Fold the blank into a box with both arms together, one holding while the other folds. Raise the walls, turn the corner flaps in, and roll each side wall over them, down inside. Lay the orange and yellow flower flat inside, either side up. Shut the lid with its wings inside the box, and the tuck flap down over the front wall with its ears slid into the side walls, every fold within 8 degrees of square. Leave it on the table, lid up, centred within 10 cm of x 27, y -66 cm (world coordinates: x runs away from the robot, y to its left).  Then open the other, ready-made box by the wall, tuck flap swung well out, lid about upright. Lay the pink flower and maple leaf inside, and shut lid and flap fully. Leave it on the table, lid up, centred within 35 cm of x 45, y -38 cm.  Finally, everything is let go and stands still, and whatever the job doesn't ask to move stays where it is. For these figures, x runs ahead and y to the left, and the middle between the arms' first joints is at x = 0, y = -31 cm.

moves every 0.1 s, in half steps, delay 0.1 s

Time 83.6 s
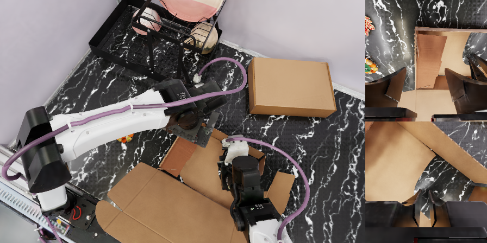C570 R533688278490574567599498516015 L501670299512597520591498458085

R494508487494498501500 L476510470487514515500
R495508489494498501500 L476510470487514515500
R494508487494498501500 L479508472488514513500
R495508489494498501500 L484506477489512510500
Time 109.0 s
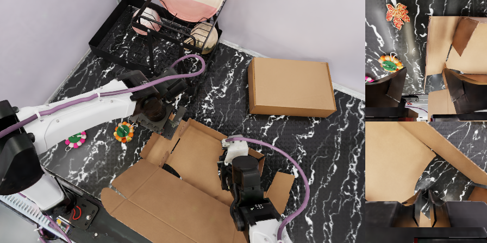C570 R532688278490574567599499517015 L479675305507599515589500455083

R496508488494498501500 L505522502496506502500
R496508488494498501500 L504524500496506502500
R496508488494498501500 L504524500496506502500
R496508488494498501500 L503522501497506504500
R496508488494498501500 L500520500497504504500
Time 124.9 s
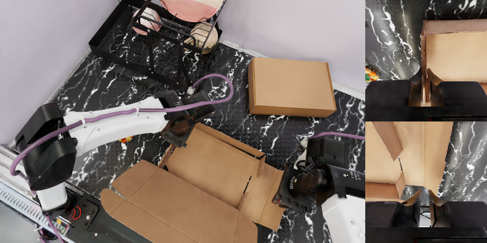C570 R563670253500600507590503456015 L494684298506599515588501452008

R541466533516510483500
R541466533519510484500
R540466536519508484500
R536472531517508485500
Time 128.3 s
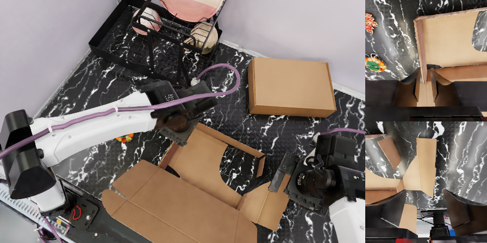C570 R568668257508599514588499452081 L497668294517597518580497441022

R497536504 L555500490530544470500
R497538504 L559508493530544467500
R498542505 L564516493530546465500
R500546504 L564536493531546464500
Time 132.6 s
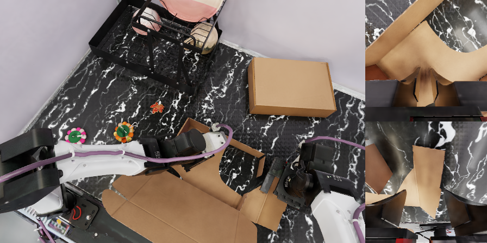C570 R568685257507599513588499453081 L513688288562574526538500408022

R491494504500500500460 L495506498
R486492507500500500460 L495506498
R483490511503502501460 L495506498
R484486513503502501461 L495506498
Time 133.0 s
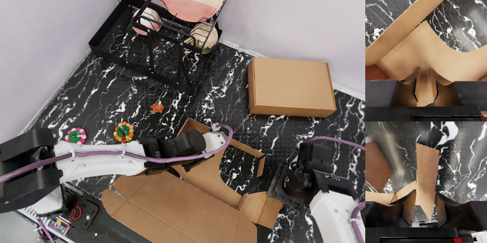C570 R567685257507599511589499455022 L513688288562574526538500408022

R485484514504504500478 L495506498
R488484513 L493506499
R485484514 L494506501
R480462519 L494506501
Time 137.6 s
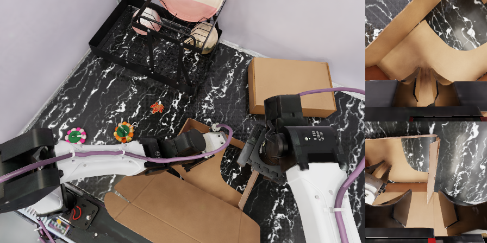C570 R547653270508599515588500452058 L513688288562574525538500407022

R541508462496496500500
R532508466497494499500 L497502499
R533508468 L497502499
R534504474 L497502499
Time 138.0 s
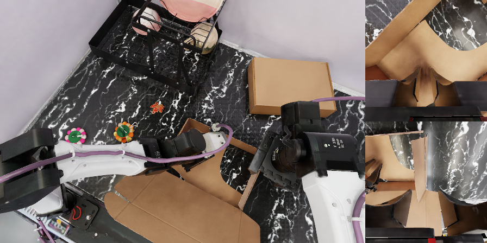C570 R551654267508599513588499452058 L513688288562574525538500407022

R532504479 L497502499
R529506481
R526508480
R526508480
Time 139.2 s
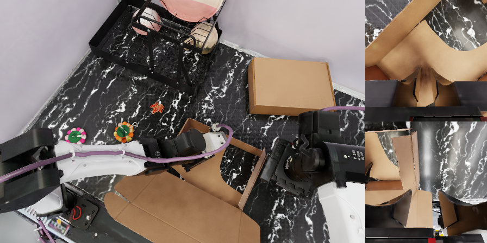C570 R557654262508599512588499453058 L513688288562574525538500407022

L497502499
hold
hold
hold
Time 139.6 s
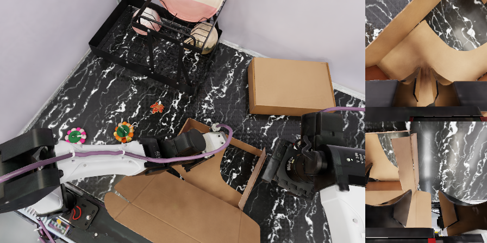C570 R558654263508599514589499454058 L513688288562574525538500407022

hold
R501530506498498501500
R501560515498494501500 L497502499
R502562517498494501500
R480554528
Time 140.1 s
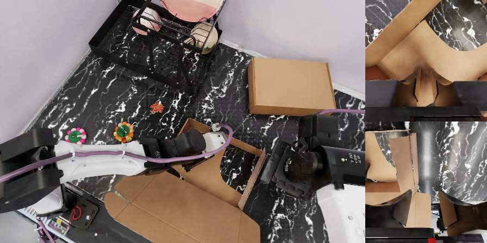C570 R558658262507599513589499455058 L513688288562574525538500407022

R462544539
R446552540
R436562538
R449576528
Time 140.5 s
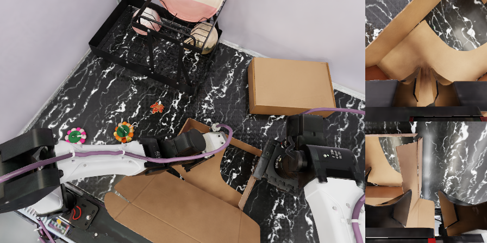C570 R553664267506599515591500458058 L513688288562574525538500407022

R467580523 L497502499
R481566516497506499500 L497502499
R494558514499506498500
R497552513
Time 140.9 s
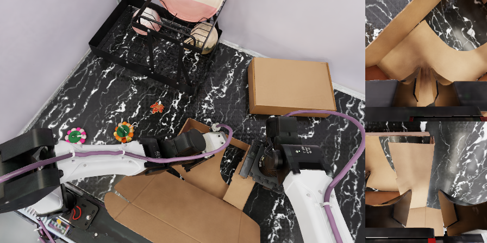C570 R549673268506599513591500458058 L513688288562574525538500407022

R501552506 L497502499
R502550504 L497502499
R503544505 L497502499
R503540505
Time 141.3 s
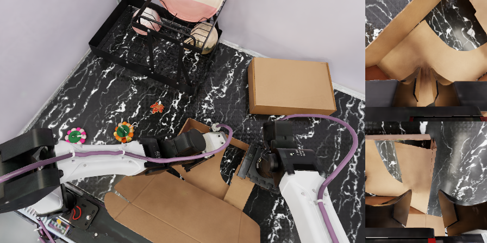C570 R549678268506599514590501457058 L513688288562574525538500407022

R504536504
R504536503
R503536501
R504534500
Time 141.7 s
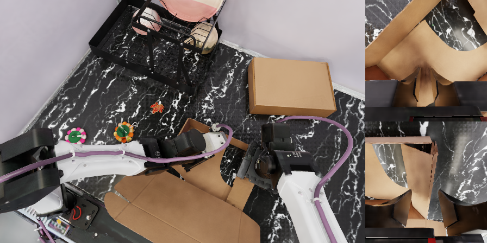C570 R549681268506599515590501457058 L513688288562574525538500407022

R504530500 L497502499
R503524501
R503520501
R504520498495502498500
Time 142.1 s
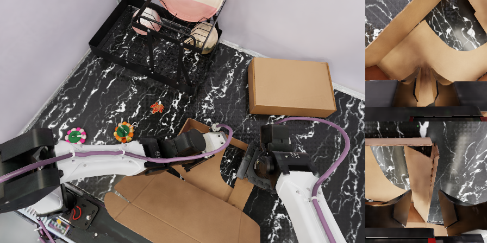C570 R550683269506599516590501457058 L513688288562574525538500407022

R503518496495502498500 L497502499
R503518496494502496500
R503516496495502498500
R503512496
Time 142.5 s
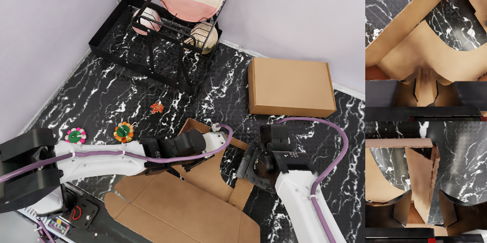C570 R550684268506599514590501457058 L513688288562574525538500407022

R502504499 L497502499
hold
L497502499
hold
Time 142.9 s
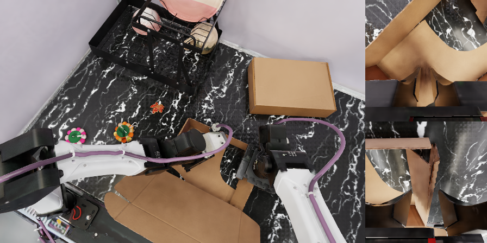C570 R550685268507599513590499457058 L513688288562574525538500407022

L497502499
R500498500500500500460 L492478497
R500498500500500500460 L487452496
R500498500500500500460 L487452496
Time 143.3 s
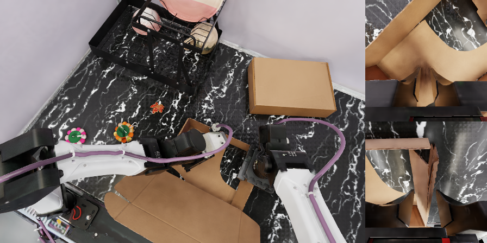C570 R550685268507599513590499457020 L512688288561575525538500407022

R498498501500500500480 L489434496
R498498501500500500485 L504418500503500492500
R496498502501500502493 L515404504504498487500
R496498502501500502493 L530404510508498480500
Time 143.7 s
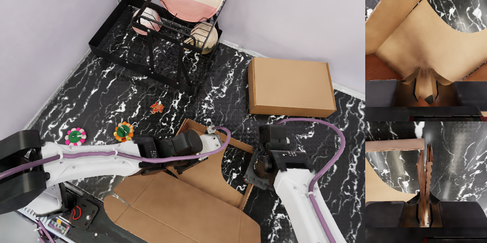C570 R550685268508599513590498457008 L504688285551583521538500407022

R496498502501500502493 L543394514509498473500
R496498502 L553388521511498468500
R496498502 L558384522512498465500
L562382525513498464500
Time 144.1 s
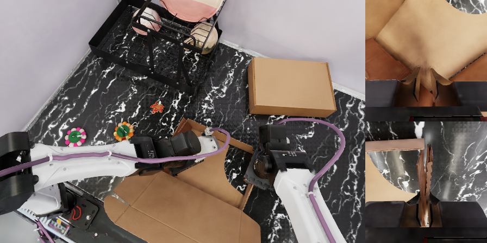C570 R550685268508599513590498457008 L501687283548586520537501407022

L566382525514498462500
L566382525514498462500
L566382525513498460500
L566384525513498460500
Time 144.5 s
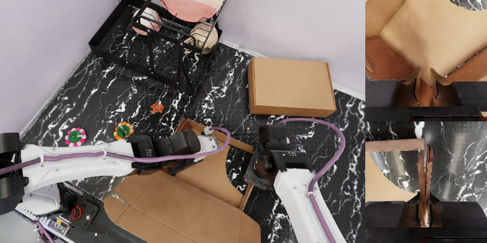C570 R550685268508599513590498457008 L500684283547586519537501407022

L569390526513498460500
L569394526513498460500
L572398527513498460500
L572400527513498460500
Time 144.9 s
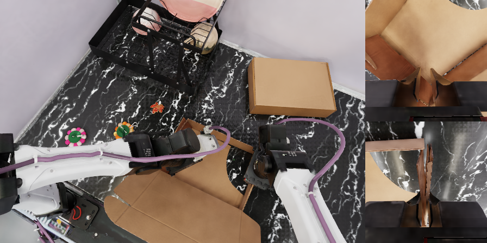C570 R550685268508599513590498457008 L500682283546587519537501407022

L572400527513498460500
L572400527513498460500
L567406527514498462500
L553430521511498468500
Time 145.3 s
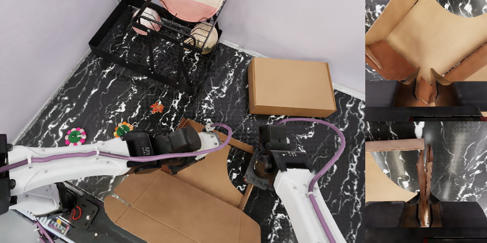C570 R550685268508599513590498456008 L503677284552583521537500407022

L534464514508498480500
L518492509504498491500
L510504506
L504508504
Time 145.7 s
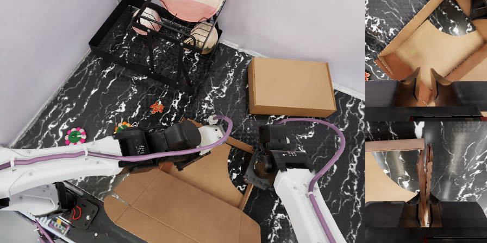C570 R550685268508599513590498456008 L508669286561576524537500407022

L501510502
L498512501
L497514499
L496514497
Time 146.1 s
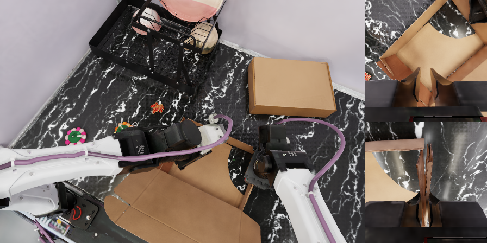C570 R550685268508599513590498456008 L509669286562574526538500407022

L496510497
L496504497
L496502497
L496502497
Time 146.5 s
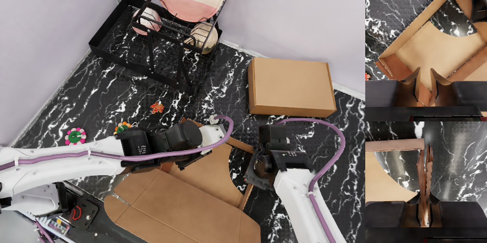C570 R550685268508599513590498456008 L509670287561575525538500408022

L496502497
L496502497
L496502497
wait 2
L469496509498500501540
L443490520498500501540
L423486525498502501540
L411478531500502500527
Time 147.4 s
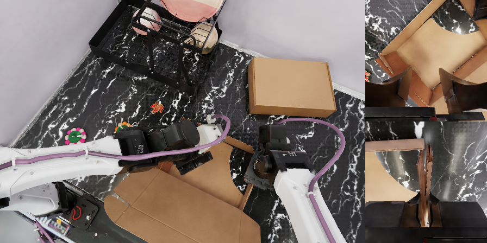C570 R550685268508599513590498456008 L506670288560576526540500408062

L410474529502506499522
L413482523501510502510
R503498501 L410492521498508505500
R505498502 L408498521496506506500
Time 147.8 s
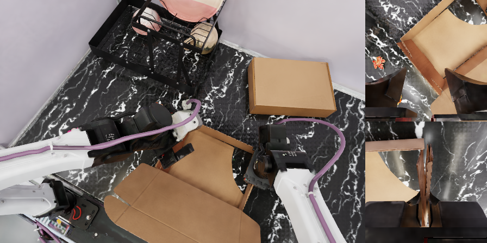C570 R550685268508599513590499456008 L493665294560574529543500410086

R505500502 L416504515496506506500
R513500507 L414516516492498511500
R519500511499502498493 L416528515489490514500
R521502512 L425532511487488515500
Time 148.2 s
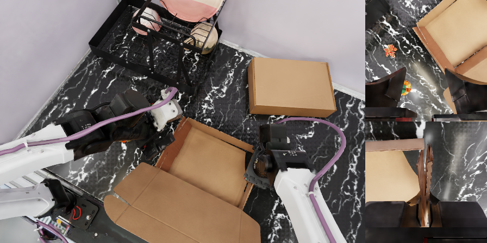C570 R551684270508599515590500456008 L480664300557577530548500412086

R525508510496504500493 L419538513487484518500
R526516503493504499493 L416536515487480518500
R524518499491502500493 L422530514489482514500
R524516499491502500493 L419532516487480515500
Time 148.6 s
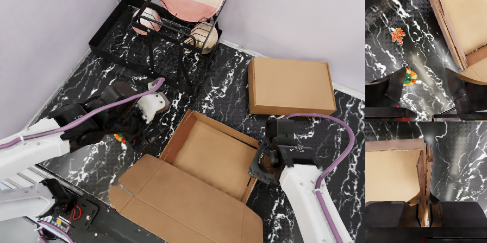C570 R553683273508598516588500453008 L471668303548582532557498418086

R522512500493500499493 L422532514487480515500
R521512501493500499493 L425530515489480514500
R516514496493498499493 L443526506491488513500
R515516495491498500493 L451528500491490513500
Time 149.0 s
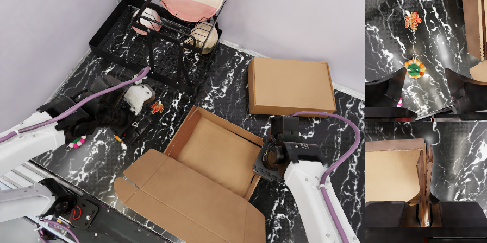C570 R556683274509598516587501451008 L461671308540585533567498426086

R514516493491498500493 L454526498491492513500
R513516496491498500493 L453528501490492512500
R513514494493498499493 L455528500490492512500
R512514492493498499493 L462528499492494511500
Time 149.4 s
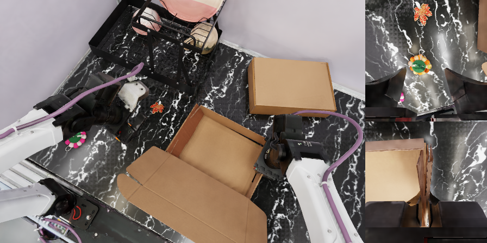C570 R557683275509598516587500450008 L457672309536587534571498430086

R511514490493498499493 L466526495492496511500
R512514492493498499493 L466524495492498511500
R513514494493498499493 L466524495491496509500
R511514495493498499493 L464524496491496509500
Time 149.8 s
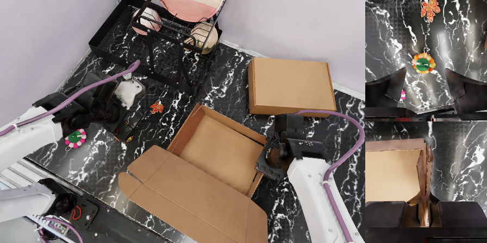C570 R558683276509598516586500450008 L454673310532588534574499433086

R510516493493498499493 L472522494493500508500
R508516489491496500493 L478520491493502508500
R508516489491496500493 L483520488493504508500
R508514489491496500493 L485518487495504507500
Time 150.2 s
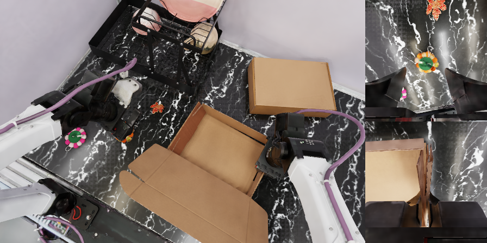C570 R559683276509598516586500449008 L452674311531589534576499435086

R506514490493496499493 L486516489495504507500
R505512488493498499493 L486516489494504505500
R503508492 L487514491496502504500
R501504493 L489512492
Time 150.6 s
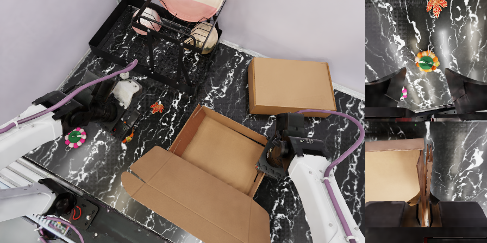C570 R559685275508599513587499451008 L450676311529590533575500434086

R503504496 L495506494
R501502497
hold
hold
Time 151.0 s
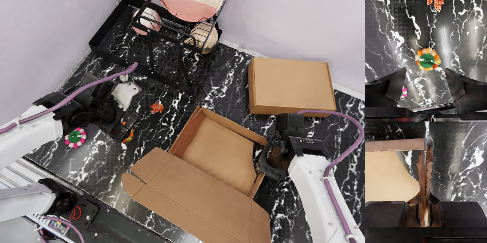C570 R559685275508599513587499451008 L449677310528591531575500434086

L505518502
L507534501
L510544502
L512534505
L515524513504500496500
L515516517508500494500
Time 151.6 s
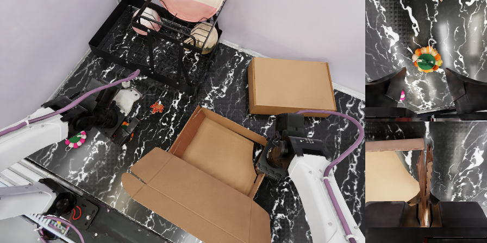C570 R559685275508599513587499451008 L448684308526592529575499434086

L514518515506500495500
L513512512504500496500
L513510512504500496500
L513510512507500496500
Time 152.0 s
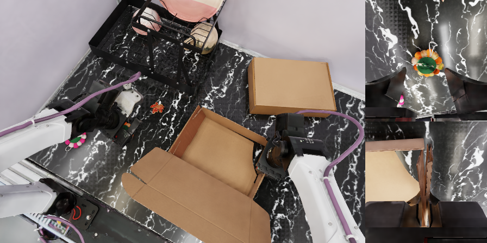C570 R559685275508599513587499451008 L449686309527592529575499434086

L512516510505500497500
L511518508
L511512508
L512504510504498496500
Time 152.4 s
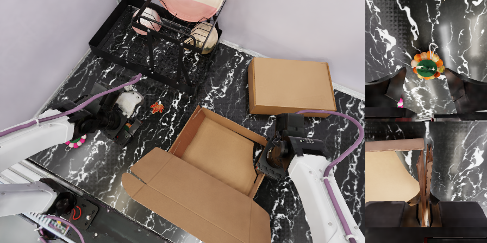C570 R559685275508599513587499451008 L449689309527592529575499434086

L512498510504500496500
L512498510504500496500
L511498508
L508498507
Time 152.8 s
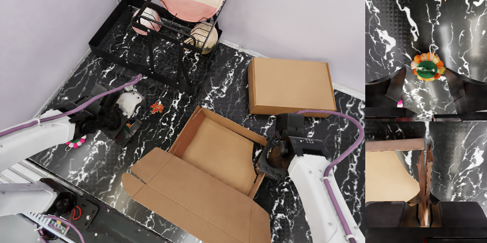C570 R559685275508599512587499451008 L449689309527591530575499434086

L507498505
L506500504
L503500501
hold
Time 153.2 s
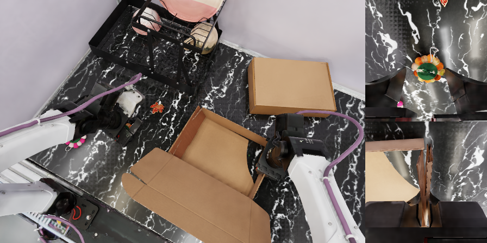C570 R559685275508599512587499451008 L450689310528591531575500434086

hold
L501500497500498500460
L501500497500498500460
L502500499500498500469
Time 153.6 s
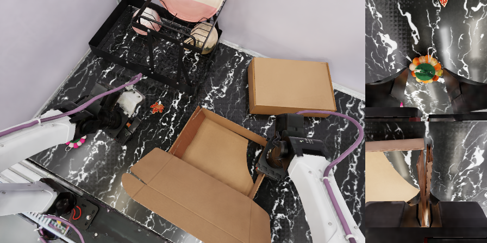C570 R559685275508599512587499451008 L450689310528591531575500434070

L500498500500498500481
L500498500500498500481
L500498500500500500481
hold
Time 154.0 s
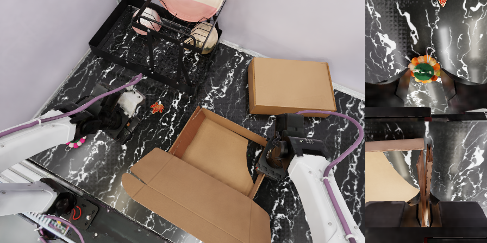C570 R559685275508599512587499451008 L450689310528591531575499434064

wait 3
L506462499
L514424497
L555398493
L594384496
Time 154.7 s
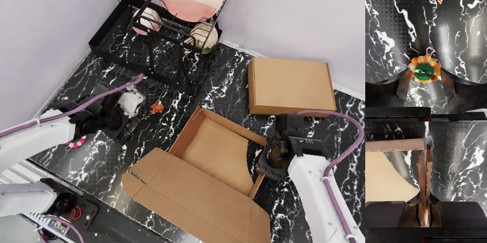C570 R559685275508599512587499451008 L452683309528591530574500433064

L616392487
L615408479496494502490
L606420479494490505490
L603422482495488507490
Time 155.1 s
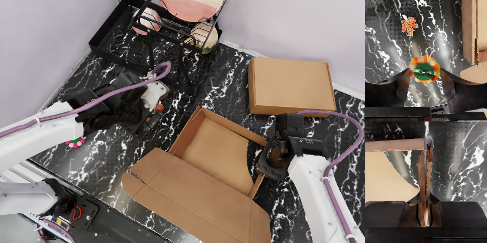C570 R559685275508599512587499451008 L474667307532589531571499429064

L595442484496488506490
L585466487496488506490
L568490488496488506490
L567498491498490505490
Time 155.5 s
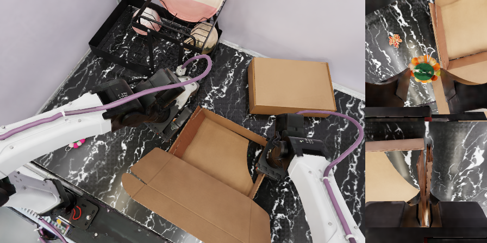C570 R559685275508599512587499451008 L489660304531590531572499430064

L577496493500492504490
L581490496503494501490
L586490497503494501490
L583492496503494501490
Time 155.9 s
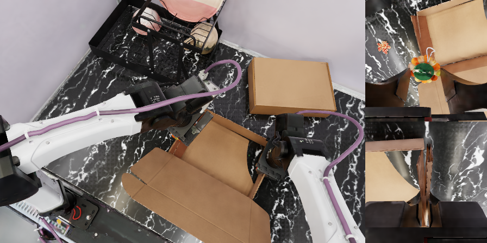C570 R559685275508599512587499451008 L501662302529591530572499431064

L580492498503494501490
L581494496503494501490
L580496494
L578494495
